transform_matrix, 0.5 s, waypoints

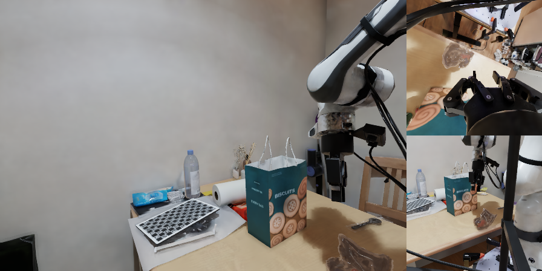R 392 -91 235, -19 33 -93, -18 92 36, 53. Camera 192 468 484, 81 -58 -14, -59 -81 -5
matrix: -0.966 -0.180 -0.189 0.392 -0.234 0.916 0.325 -0.091 0.114 0.358 -0.927 0.235; gripper: 0.053

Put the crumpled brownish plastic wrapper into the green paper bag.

matrix: -0.809 -0.521 -0.271 0.415 -0.537 0.468 0.702 -0.219 -0.238 0.714 -0.658 0.134
